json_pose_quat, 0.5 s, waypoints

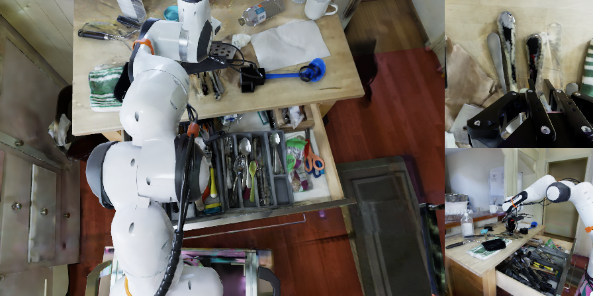R 693 -40 35, -2 0 -100, -19 98 1, 19. Camera 123 -124 933, 31 0 -95, 2 -100 0
{"arm": {"position": [0.693, -0.040, 0.035], "rotation": [0.009, 0.097, -0.995, -0.002], "gripper": 0.019}}

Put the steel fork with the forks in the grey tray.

{"arm": {"position": [0.700, -0.042, 0.017], "rotation": [0.000, 0.099, -0.995, 0.001], "gripper": 0.020}}
